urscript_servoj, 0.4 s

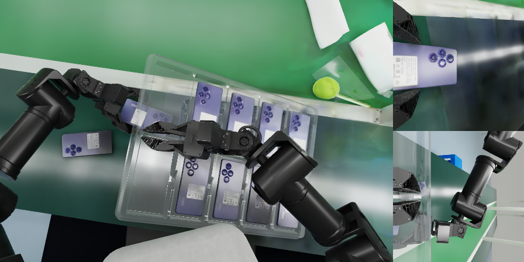R joints -14 -31 37 -129 -20 38 40, 326 117 249, 10 94 -33, 99 -10 0, 11. L joints -41 44 -59 -69 7 -10 -71, 412 161 35, -20 -61 -77, -95 31 0, 76. Camera 216 -13 1011, 16 1 -99, 6 -100 0
servoj([-0.2357, -0.5345, 0.6461, -2.2517, -0.3441, 0.6580, 0.6915]) # right
rq_move(224) # right
servoj([-0.7173, 0.7647, -1.0275, -1.2010, 0.1202, -0.1779, -1.2466]) # left
rq_move(44) # left

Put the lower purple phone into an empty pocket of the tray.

rq_move(254) # right
servoj([-0.7132, 0.8297, -1.0566, -1.2367, 0.1549, -0.1864, -1.2068]) # left
rq_move(88) # left
